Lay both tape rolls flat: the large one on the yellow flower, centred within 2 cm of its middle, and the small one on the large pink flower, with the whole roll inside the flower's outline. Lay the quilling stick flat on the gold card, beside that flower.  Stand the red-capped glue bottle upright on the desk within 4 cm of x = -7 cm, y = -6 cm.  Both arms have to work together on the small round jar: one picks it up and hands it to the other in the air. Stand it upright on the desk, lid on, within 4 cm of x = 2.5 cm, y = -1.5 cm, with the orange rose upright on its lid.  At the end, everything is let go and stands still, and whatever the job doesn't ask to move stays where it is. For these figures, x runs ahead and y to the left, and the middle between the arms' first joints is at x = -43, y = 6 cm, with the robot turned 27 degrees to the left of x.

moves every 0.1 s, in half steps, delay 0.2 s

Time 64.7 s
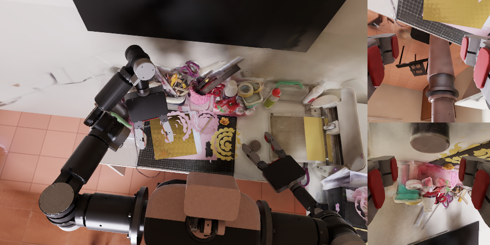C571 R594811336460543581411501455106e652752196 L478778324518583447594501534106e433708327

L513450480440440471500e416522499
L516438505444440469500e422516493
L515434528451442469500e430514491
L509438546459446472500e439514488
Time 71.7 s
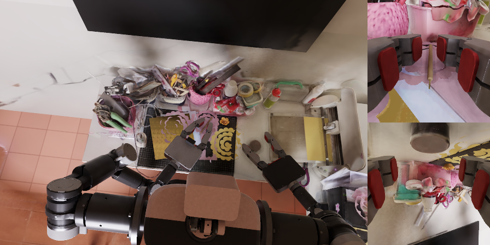C571 R594811336460543581411501455106e652752196 L538817362557520580581500442023e438758299

L500506500500500500493
L500504500500500500495
L502502501
L503502502
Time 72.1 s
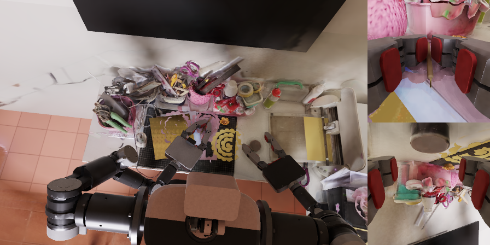C571 R594811336460543581411501455106e652752196 L539818362557520580581501442018e439759298

L504500505498500499495
L504500505498500499494
L502500504
hold
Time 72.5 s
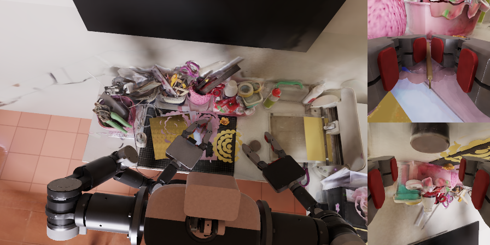C571 R594811336460543581411501455106e652752196 L539818362557520579581500441010e439759298

hold
L499498502
L499494502
L500490500e488502500
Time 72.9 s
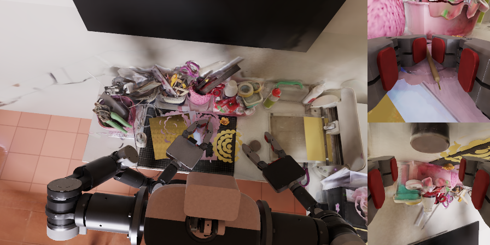C571 R594811336460543581411501455106e652752196 L540818362557520579581500441012e439758298

L502480501e487498506
L498474503
L499482502
L500482500
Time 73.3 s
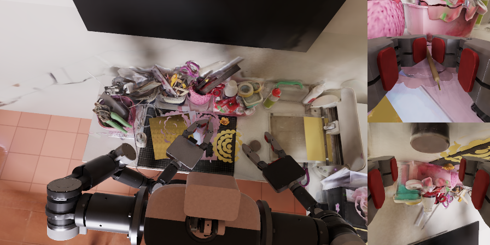C571 R594811336460543581411501455106e652752196 L540815362558521579581499441012e437758299

L500476500
L502482501
L501480503
L500474500
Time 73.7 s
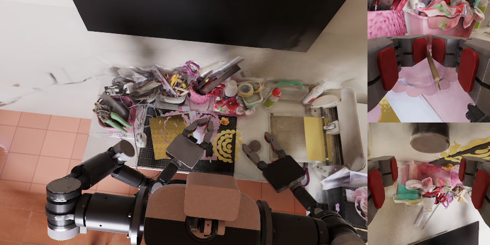C571 R594811336460543581411501455106e652752196 L540811362558521579581499441012e436756302

L499482502
L499482502
L500474500
L500482500
